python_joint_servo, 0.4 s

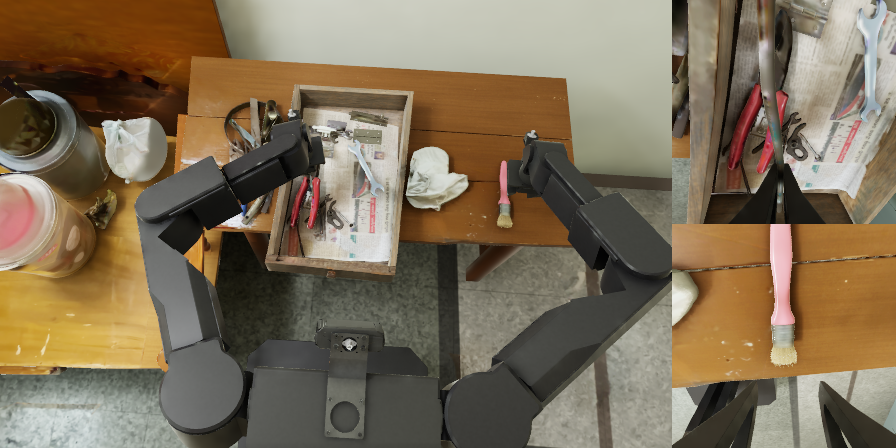R joints -86 49 110 -71 -103 -24 70, 497 -397 114, -7 -3 -100, -6 -100 4, 44. L joints 70 -23 -77 82 94 68 -71, 512 99 136, 2 -18 -98, 21 -96 18, 4. Camera 17 23 1231, 32 1 -95, 6 -100 1
right.servo_j([-1.500, 0.860, 1.927, -1.246, -1.806, -0.413, 1.215])
right.gripper.move(0.044)
left.servo_j([1.225, -0.404, -1.343, 1.439, 1.640, 1.182, -1.240])
left.gripper.move(0.004)

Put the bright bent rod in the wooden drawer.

left.servo_j([1.244, -0.265, -1.412, 1.361, 1.613, 1.126, -1.240])
left.gripper.move(0.000)
